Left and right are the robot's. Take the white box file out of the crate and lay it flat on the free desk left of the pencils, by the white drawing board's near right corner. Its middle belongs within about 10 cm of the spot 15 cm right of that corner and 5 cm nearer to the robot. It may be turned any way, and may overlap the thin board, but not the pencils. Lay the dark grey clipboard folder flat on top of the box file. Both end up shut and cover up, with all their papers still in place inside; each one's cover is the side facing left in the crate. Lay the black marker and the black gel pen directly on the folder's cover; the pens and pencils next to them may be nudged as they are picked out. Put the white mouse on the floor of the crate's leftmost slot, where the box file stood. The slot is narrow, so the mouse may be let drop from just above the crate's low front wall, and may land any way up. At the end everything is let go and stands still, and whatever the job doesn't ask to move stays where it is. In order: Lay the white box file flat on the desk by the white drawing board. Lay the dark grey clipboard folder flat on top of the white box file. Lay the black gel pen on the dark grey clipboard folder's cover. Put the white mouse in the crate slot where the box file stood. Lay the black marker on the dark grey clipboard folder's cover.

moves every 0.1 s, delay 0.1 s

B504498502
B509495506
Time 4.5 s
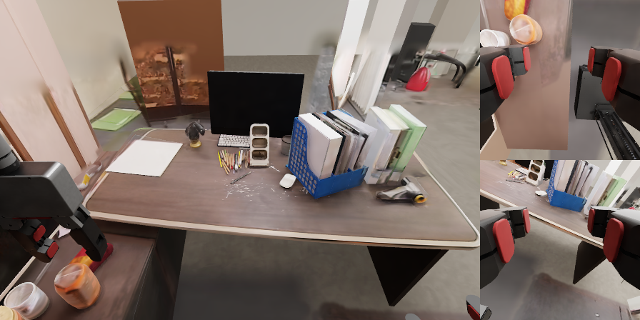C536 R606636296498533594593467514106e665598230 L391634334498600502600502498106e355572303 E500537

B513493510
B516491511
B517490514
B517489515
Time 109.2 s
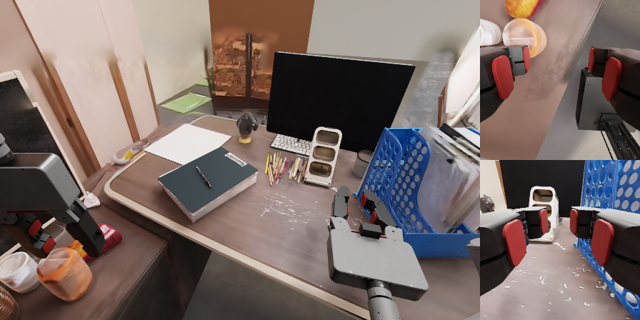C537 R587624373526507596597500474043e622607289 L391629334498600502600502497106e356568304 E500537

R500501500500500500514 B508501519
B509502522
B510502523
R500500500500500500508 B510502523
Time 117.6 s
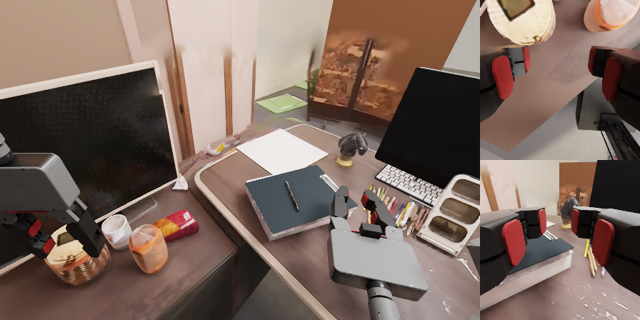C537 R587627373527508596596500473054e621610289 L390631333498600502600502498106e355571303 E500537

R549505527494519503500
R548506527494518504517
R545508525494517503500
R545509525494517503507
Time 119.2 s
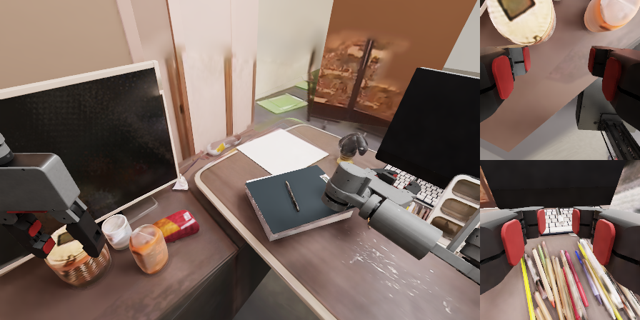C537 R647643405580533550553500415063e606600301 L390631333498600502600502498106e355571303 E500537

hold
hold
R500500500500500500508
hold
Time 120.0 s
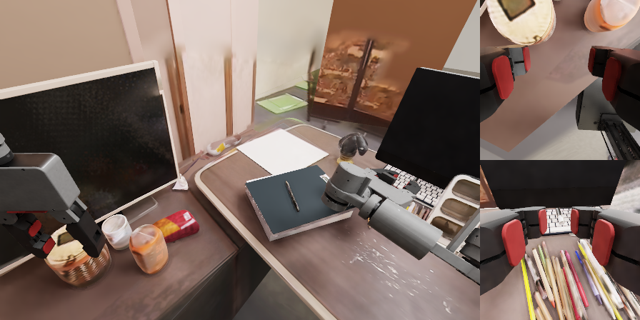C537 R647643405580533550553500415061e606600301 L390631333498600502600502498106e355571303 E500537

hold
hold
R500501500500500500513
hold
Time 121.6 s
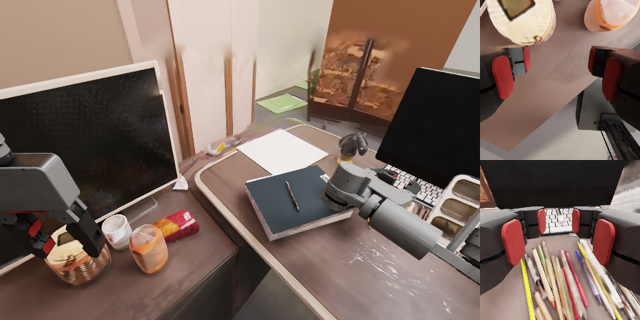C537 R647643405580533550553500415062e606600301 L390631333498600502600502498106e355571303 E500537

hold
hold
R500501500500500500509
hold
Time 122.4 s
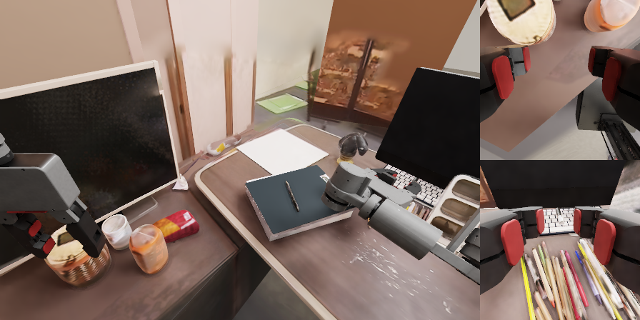C537 R647643405580533550553500415062e606600301 L390632333498600502600502498106e355571303 E500537

R499501500500500500508
R500500500
R500500500500500500508
hold
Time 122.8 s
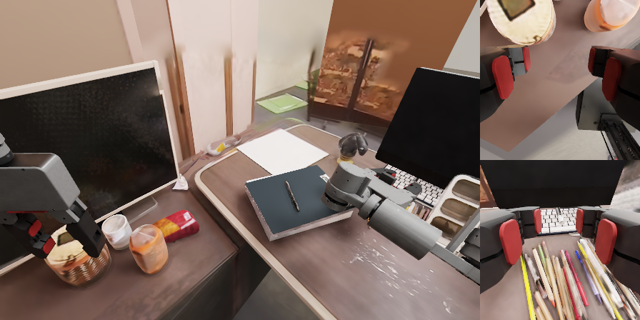C537 R647643405580533550553500415070e606600301 L390632333498600502600502498106e355571303 E500537

hold
R500500500500500500508
hold
hold
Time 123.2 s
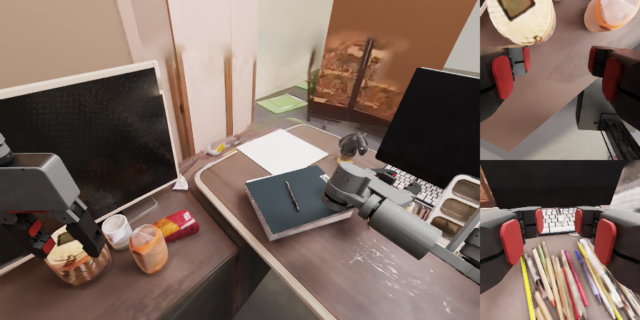C537 R647643405580533550553500415061e606600301 L390632333498600502600502498106e355571303 E500537

R500501500500500500513
hold
R500500500500500500505
R500500500500500500507
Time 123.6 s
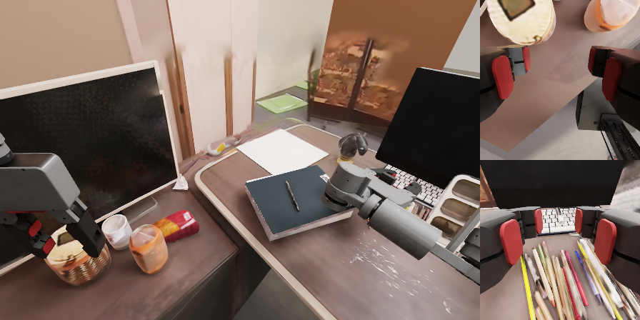C537 R647643405580533550553500415069e606600301 L390632333498600502600502498106e355571303 E500537

hold
R500501500500500500509
hold
hold
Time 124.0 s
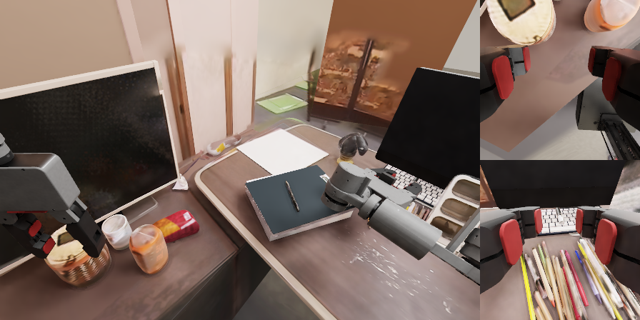C537 R647643405580533550553500415060e606600301 L390632333498600502600502498106e355571303 E500537

R500500500500500500511
hold
hold
R500501500500500500513
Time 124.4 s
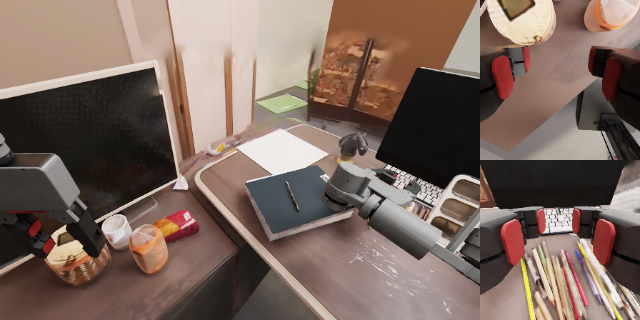C537 R647643405580533550553500415064e606600301 L390632333498600502600502498106e355571303 E500537

hold
R500500500500500500505
R499500500500500500507
hold
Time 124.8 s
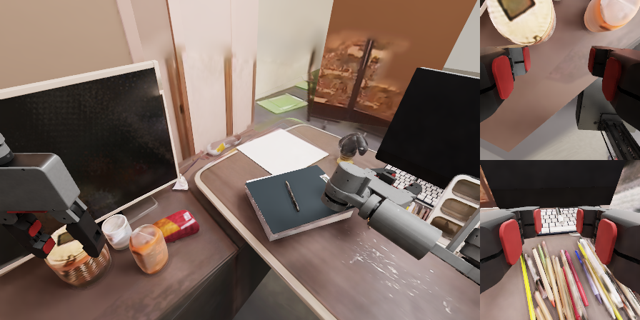C537 R647643405580533550553500415062e606600301 L390632333498600502600502498106e355571303 E500537

R501501500500500500509
hold
hold
R500500500500500500508
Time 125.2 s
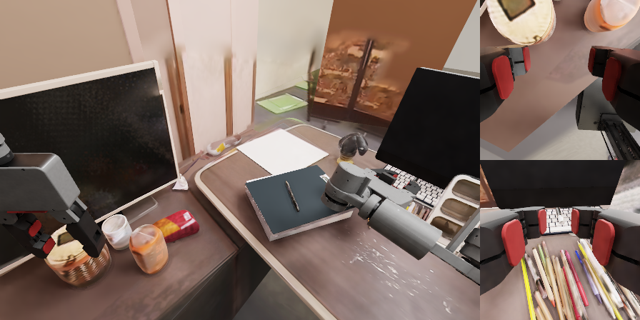C537 R647643405580533550553500415061e606600301 L390632333498600502600502498106e355571303 E500537

hold
hold
R500501500500500500514
hold
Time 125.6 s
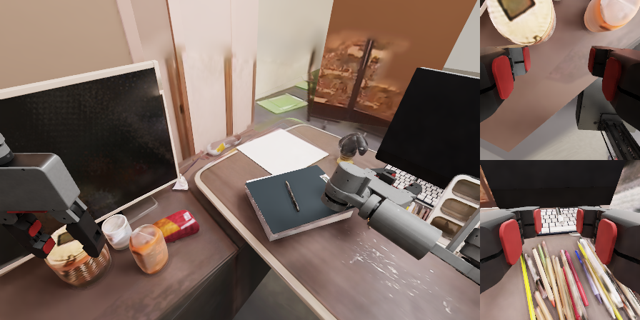C537 R647643405580533550553500415065e606600301 L390632333498600502600502498106e355571303 E500537

R500500500500500500505
R500500500500500500505
hold
R500501500500500500511
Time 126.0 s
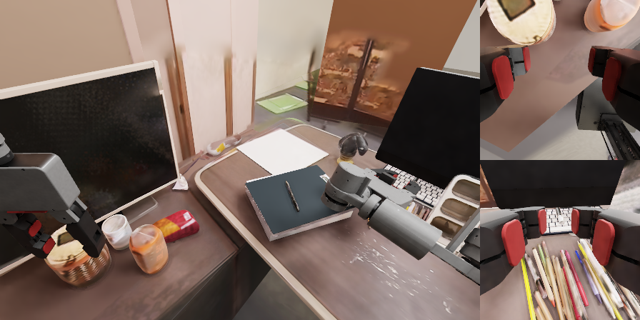C537 R647643405580533550553500415062e606600301 L390631333498600502600502498106e355571303 E500537

R500500500
R499500500
R500501500500500500514
hold
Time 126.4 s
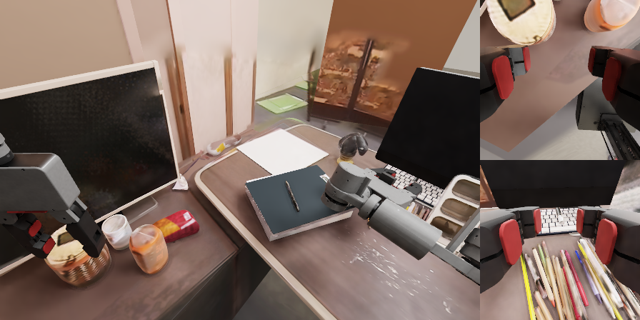C537 R647643405580533550553500415065e606600301 L390632333498600502600502498106e355571303 E500537

R500500500500500500505
R500500500500500500505
hold
R500501500500500500510
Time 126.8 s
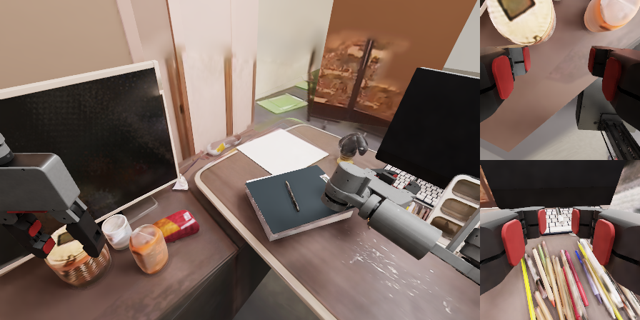C537 R647643405580533550553500415062e606600301 L390632333498600502600502498106e355571303 E500537

hold
hold
R500500500500500500513
hold
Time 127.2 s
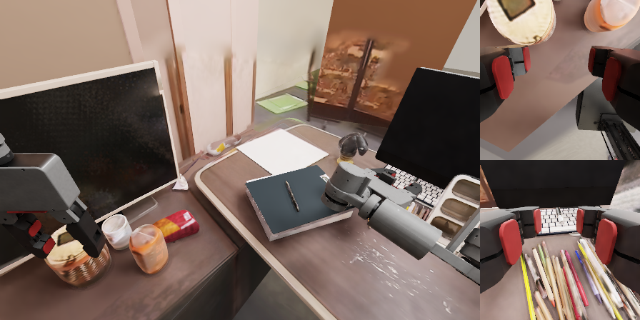C537 R647643405580533550553500415068e606600301 L390632333498600502600502498106e355571303 E500537

hold
R500500500500500500513
hold
R500501500500500500507
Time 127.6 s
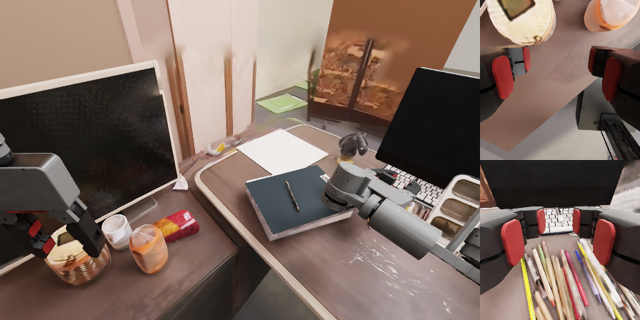C537 R647643405580533550553500415063e606600301 L390632333498600502600502498106e355571303 E500537

hold
hold
R500500501500500500509
hold
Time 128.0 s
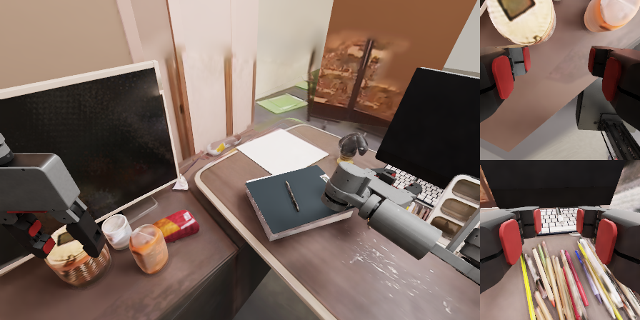C537 R647643405580533550553500415070e606600301 L390632333498600502600502498106e355571303 E500537

hold
R499501500500499500513
hold
hold
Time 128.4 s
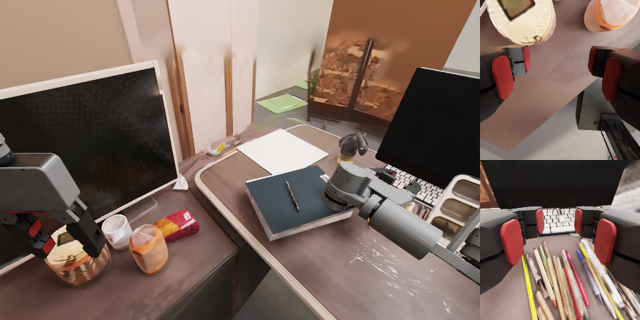C537 R647643406580532551553501415061e606600301 L390632333498600502600502498106e355571303 E500537

R500500500500500500511
hold
R500501500500500500506
R500501500500500500507
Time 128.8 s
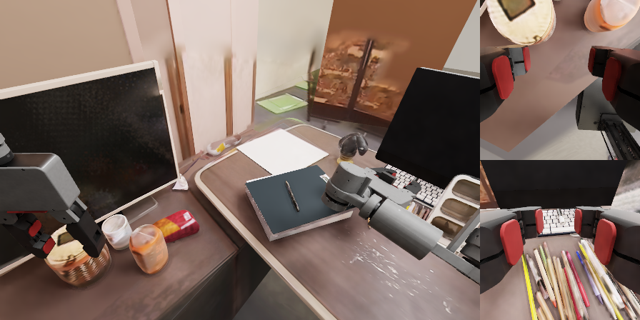C537 R647643406580532551553501415068e606600301 L390632333498600502600502498106e355571303 E500537

hold
R500500500500500500510
hold
hold
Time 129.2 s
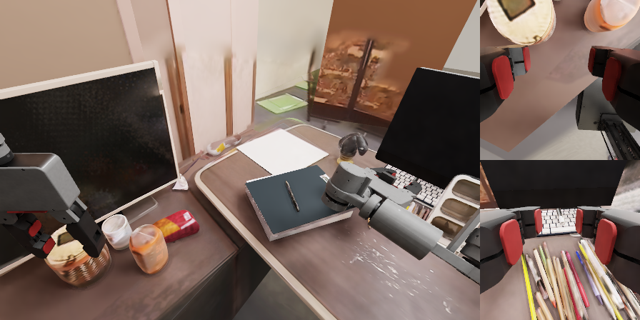C537 R647643406580532550553500415061e606600301 L390632333498600502600502498106e355571303 E500537

R501500500500500500513
hold
hold
R500501500500500500512
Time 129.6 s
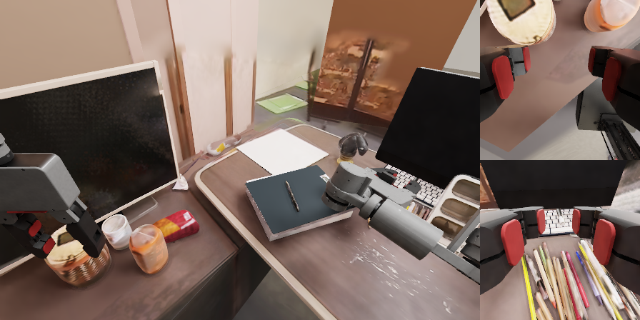C537 R647643406580532550553500415064e606600301 L390632333498600502600502498106e355571303 E500537

hold
R500500500500500500505
R500500500500500500509
hold
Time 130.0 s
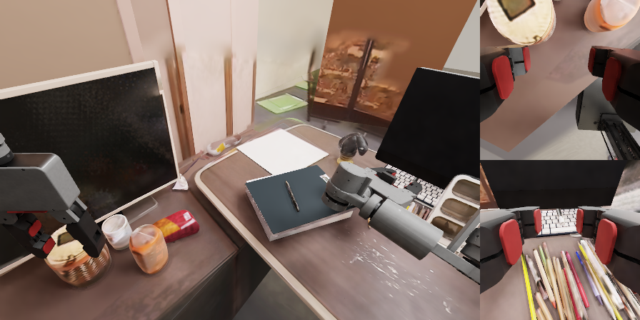C537 R647643406580532550553500415062e606600301 L390632333498600502600502498106e355571303 E500537

R500501500500500500509
hold
hold
R500500500500500500514
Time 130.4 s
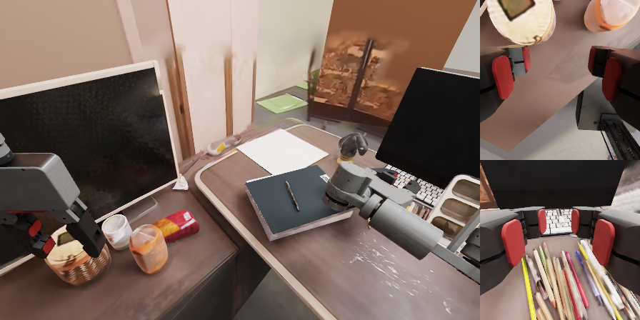C537 R647643406580532550553500415062e606600301 L390632333498600502600502498106e355571303 E500537

hold
hold
R504504502500500500505
R509507504501499499493
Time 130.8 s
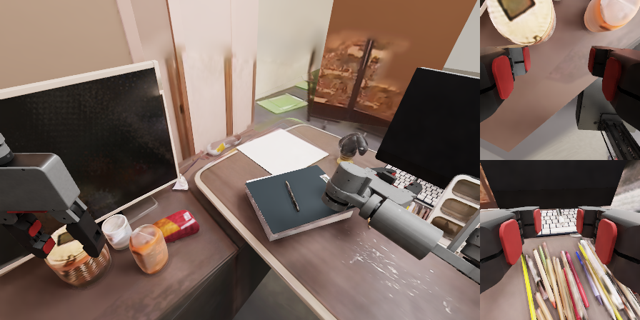C537 R647643406580532551553500415060e606600301 L390632333498600502600502498106e355571303 E500537

R511509505501499499511
R509507503
R508506504500499500500
R510508505500498499510
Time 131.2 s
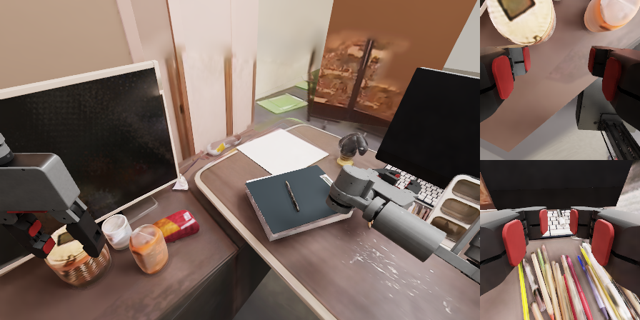C537 R651645408580531552554501416057e608601300 L390632333498600502600502498106e355571303 E500537

R511509505501499499493
R508507504501499500505
R507506503500499500506
R508506504500499499494
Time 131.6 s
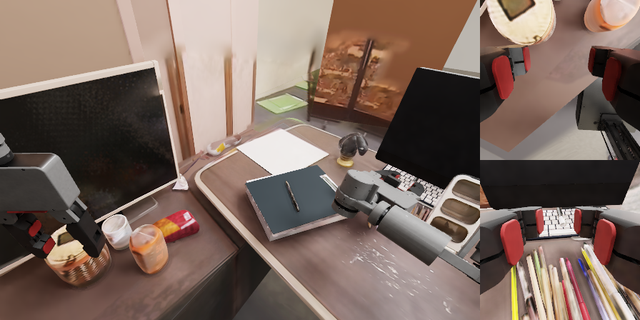C537 R655648410579530553556501417052e611602299 L390631333498600502600502498106e355571303 E500537

R508506504501499499512
R508507503
R506504502
R504503502500499500512
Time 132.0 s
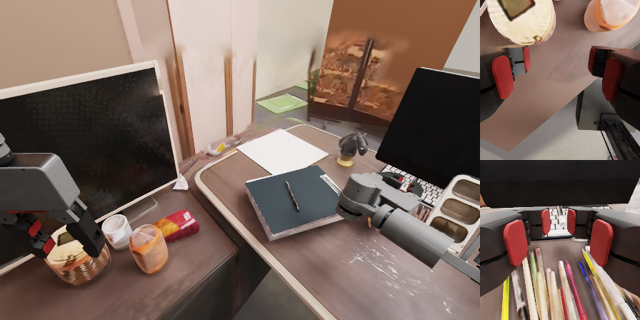C537 R658651411578529555557501418049e612603298 L390632333498600502600502498106e355571303 E500537

R505504503500499499495
R506505503
R504504503500500500513
R503503502
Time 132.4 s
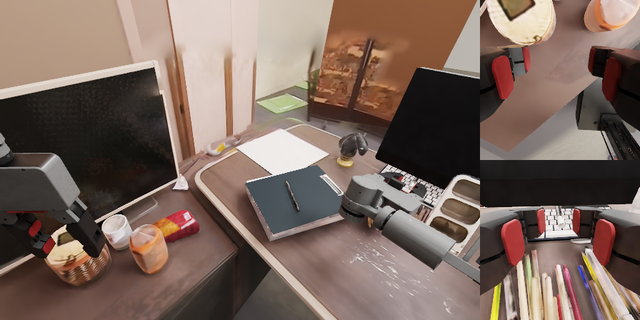C537 R660652412578528555557500418050e613603298 L390632333498600502600502498106e355571303 E500537

R503503502500499500506
R503503502
R504502502
R503502502501500500510
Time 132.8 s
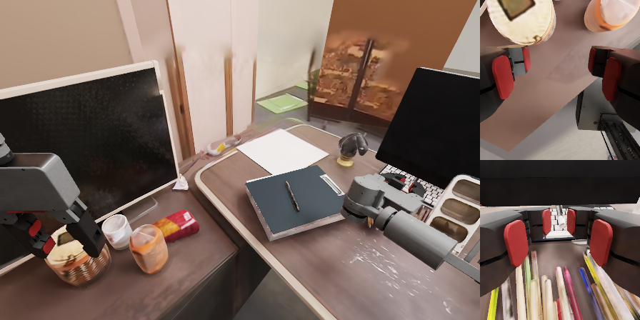C537 R661653413578528556558500419046e614603297 L390632333498600502600502498106e355571303 E500537

R502502502
R502502502
R502502501500500499510
R501501501
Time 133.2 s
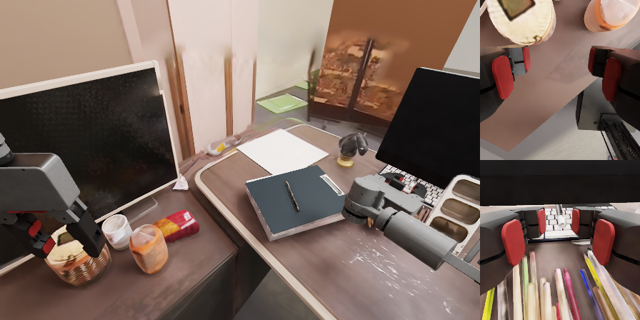C537 R663654414578528556558501419055e613603297 L390632333498600502600502498106e355571303 E500537

R501501502
R502502502500500500510
R502502501
R501501501
